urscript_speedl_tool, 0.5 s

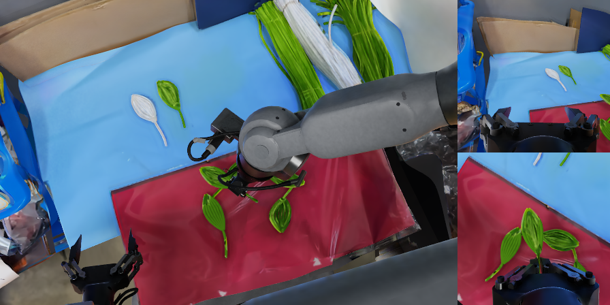R 21 1109 208, -14 99 -7, 60 15 79, 3. L -219 1026 108, -8 59 80, 99 -4 13, 88. Camera 1188, 0 97 24, 100 0 0

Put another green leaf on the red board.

speedl(in_tool([-0.175, -0.117, 0.048, 0.11, -0.03, -0.62]), a=5) # right
rq_move(255) # right
speedl(in_tool([0.000, 0.000, 0.000, 0.00, 0.00, 0.00]), a=5) # left
rq_move(0) # left
